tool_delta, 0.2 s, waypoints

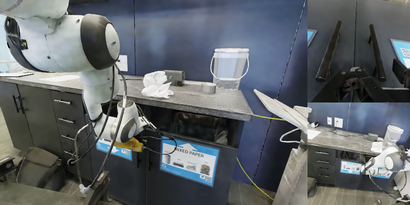R -83 529 737, 10 93 36, -96 -1 27, 50. Camera 226, 1 32 95, 100 -2 0

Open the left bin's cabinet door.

R501499498500500500499
